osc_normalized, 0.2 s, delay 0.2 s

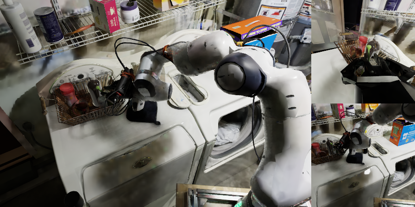R 448 666 136, 23 93 -28, 96 -18 19, 30. Camera -273 352 850, 68 6 -73, 8 -100 -1

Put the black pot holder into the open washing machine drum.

[-0.025, -0.100, 0.036, -0.005, -0.008, 0.002, 0.35]
